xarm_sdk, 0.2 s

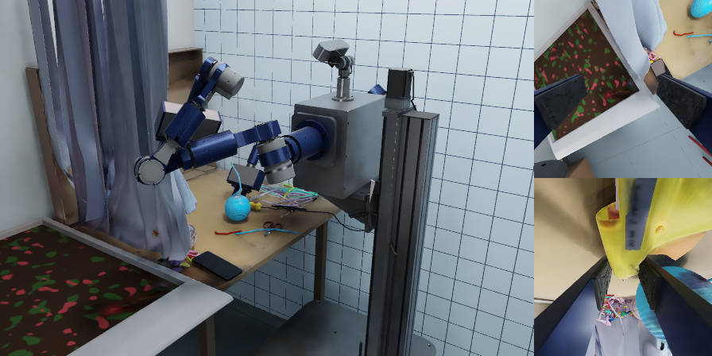R 531 -104 25, 2 60 -80, -100 6 2, 30. L 262 470 428, 50 -4 -87, -51 -82 -25, 86. Camera -709 1386 853, 55 -76 -34, -81 -58 0
right.set_servo_cartesian([530.6, -104.0, 25.4, 178.4, 36.9, -94.5])
right.set_gripper_position(296)
left.set_servo_cartesian([262.2, 470.5, 427.8, -163.7, -25.6, -39.1])
left.set_gripper_position(850)

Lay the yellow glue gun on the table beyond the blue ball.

right.set_servo_cartesian([534.6, -104.2, 30.7, 176.9, 37.8, -96.0])
right.set_gripper_position(0)
left.set_servo_cartesian([262.2, 470.5, 427.8, -163.7, -25.5, -39.2])
